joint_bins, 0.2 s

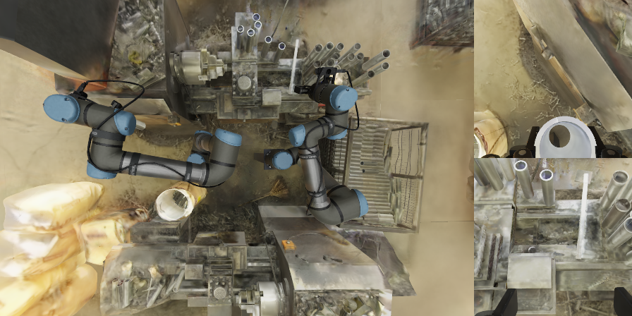R joints -72 -55 -111 -77 83 15, 380 -335 1344, 49 1 -87, 0 -100 -1, 87. L joints -14 -64 -90 -102 86 19, 232 557 1405, 15 22 -96, 82 -57 0, 45. Camera 64 28 2137, -4 -1 -100, -2 -100 1

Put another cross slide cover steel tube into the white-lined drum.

128 128 128 128 128 128 255 139 117 124 142 130 127 16
